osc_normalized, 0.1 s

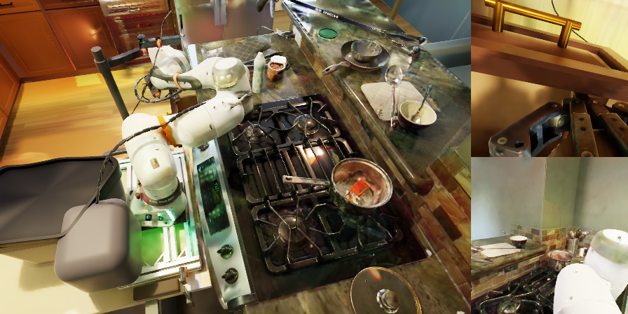R 72 580 133, 10 7 -99, -26 96 4, 0. Camera 144 -530 1105, 12 58 -80, 98 -20 0

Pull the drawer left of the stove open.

[-0.032, -0.001, 0.002, -0.003, 0.016, 0.000, 1.00]
